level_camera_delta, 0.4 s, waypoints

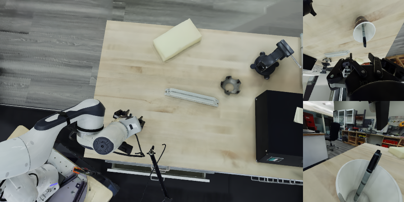R -82 1171 252, 25 83 49, -89 1 45, 66. Camera 1355, 0 96 26, 100 0 0

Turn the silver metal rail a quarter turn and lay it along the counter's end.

R652479570495564505504
